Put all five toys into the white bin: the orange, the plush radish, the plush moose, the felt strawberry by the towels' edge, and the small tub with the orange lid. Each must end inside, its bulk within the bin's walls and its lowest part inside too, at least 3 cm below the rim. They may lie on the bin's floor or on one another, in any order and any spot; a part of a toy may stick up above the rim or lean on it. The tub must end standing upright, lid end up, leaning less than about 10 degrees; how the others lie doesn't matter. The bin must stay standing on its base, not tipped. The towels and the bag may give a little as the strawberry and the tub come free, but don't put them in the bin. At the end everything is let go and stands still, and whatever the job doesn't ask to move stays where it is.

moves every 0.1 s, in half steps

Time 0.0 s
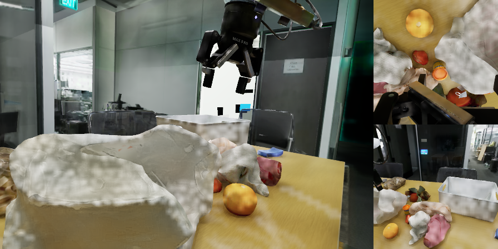C507 R517504366485598510415492448089e623442286

R509524501501486497500
R520550502500472496500
R537590504501448493500
R548620510503430492500
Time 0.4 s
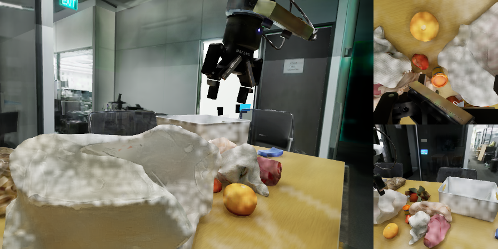C507 R520512366487599508423495436089e624442287

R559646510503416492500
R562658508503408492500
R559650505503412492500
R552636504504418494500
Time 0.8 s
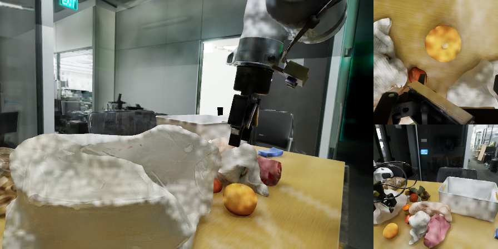C507 R530535367490599503457498410089e628441292

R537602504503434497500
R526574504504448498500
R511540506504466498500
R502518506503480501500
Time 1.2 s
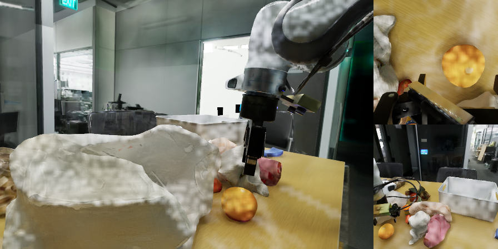C507 R535547367492600501479499402089e628440296

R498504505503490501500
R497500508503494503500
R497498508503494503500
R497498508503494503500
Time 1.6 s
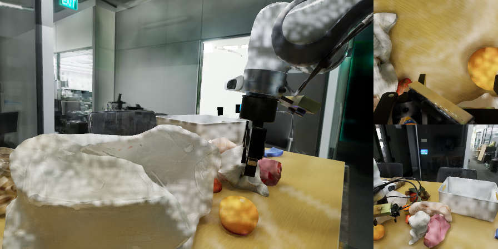C507 R535547367492600501482500402089e628440297

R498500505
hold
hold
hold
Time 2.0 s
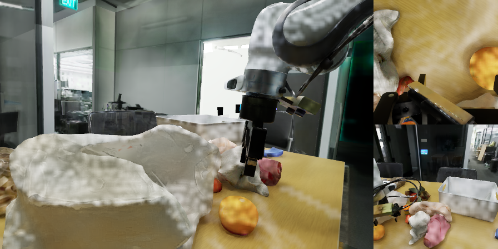C507 R534547368491600502484500401089e628440297

hold
hold
R492500475498504496500
R481500451499508492500
R471500423497514488500
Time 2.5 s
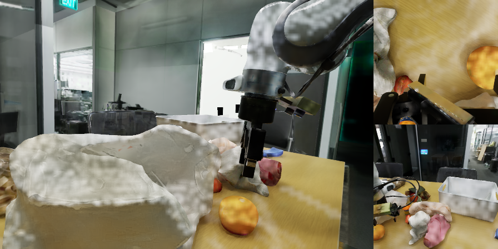C507 R533547365492600502484501401089e628440297

R467500403496518486500
R472506410494518487500
R478512424494516487500
R489522450493514490500
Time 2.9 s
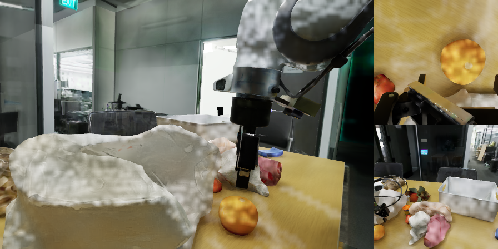C507 R528548354497600503479502402089e628440298

R497532467494512492500
R500538480493510494500
R496542486494508496500
R495546489497508497500
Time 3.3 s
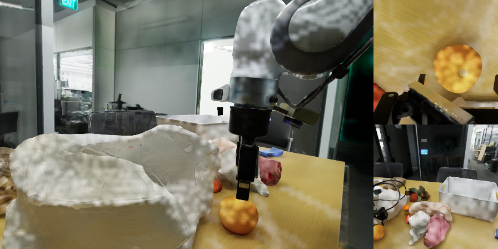C507 R529553352499600501478501402089e625438300

R495548489497508499500
R495552489497508499500
R495558489497508499500
R493558490497508499500
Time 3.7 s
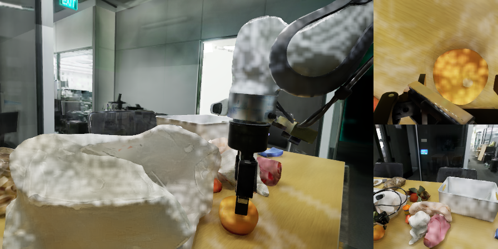C507 R529560352499600502478501402089e621436303

R494556492497508497500
R494540492497508497500
R494524492497508497500
R495512493497508499500
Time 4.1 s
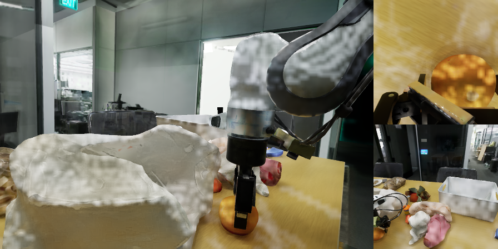C507 R529566352500600501478501402089e615433306

R495504493497508499500
R493500494497510499460
R495500493497510499460
R496500495499508498460
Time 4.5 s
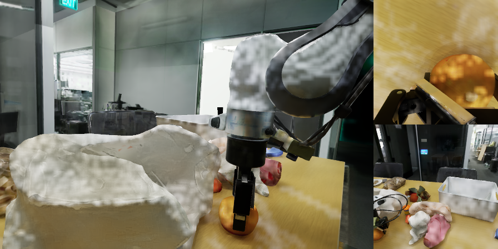C507 R528566351499600500476500403075e615433306

R497500499499504498460
R498500501499502498460
R502500504499502498460
R502500504499500498460
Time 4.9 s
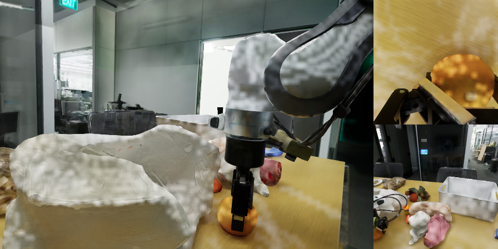C507 R528566351500600500475500403074e614433306

hold
hold
hold
hold
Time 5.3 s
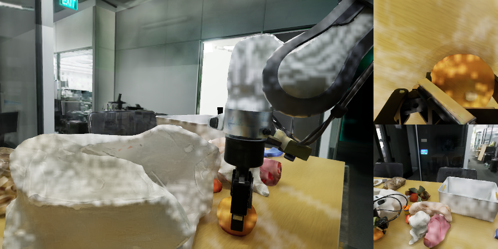C507 R528567351500600500474500403074e614433306

R506474498
R508448494
R511410491
R512380488
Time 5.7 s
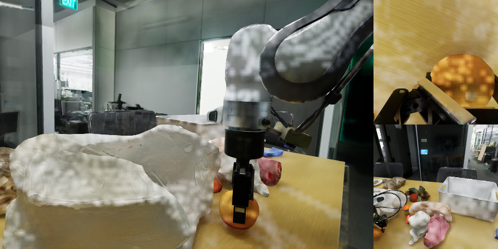C507 R528561350503600498474499403074e618435303

R517346488505500507490
R519326488503500507490
R518332501503498507490
R515346515503498507490
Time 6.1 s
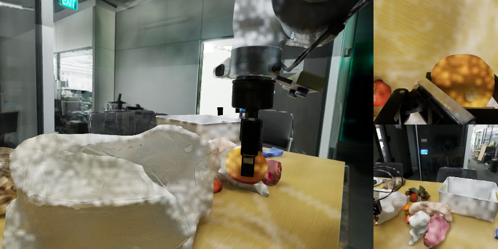C507 R530537349502600499474500403074e631442295

R511386526
R510418533
R510456528
R509480522
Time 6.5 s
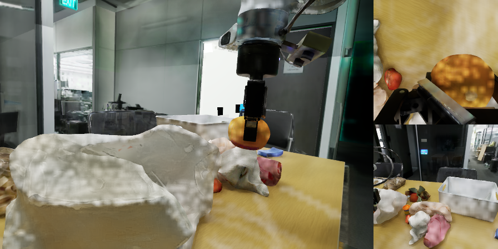C507 R530525352499600500473500404074e634445293

R508492514
R507498512
R507498510
R507496510
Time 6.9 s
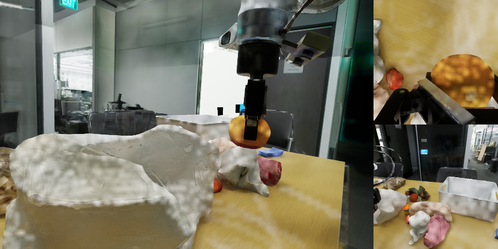C507 R530524353500600500474500404074e634444293

R506496508
R502496506
hold
hold
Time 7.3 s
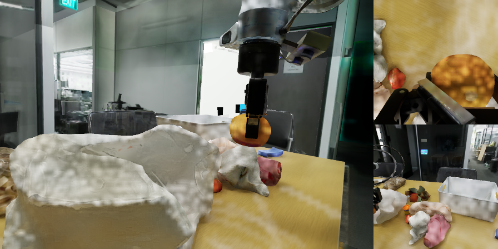C507 R531524354500600500475500403074e634444293

hold
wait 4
R494498522500496500490
R487496547502492499490
R477492588503486501490
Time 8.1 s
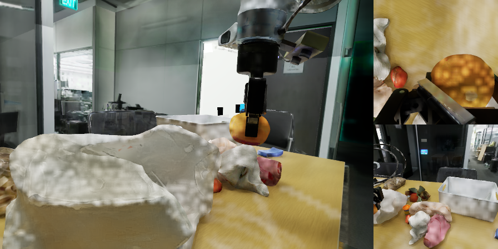C507 R531523357500600501478501402074e633443295

R465492622503480501490
R456492652505476502490
R451492669504474500490
R447492680506472499490
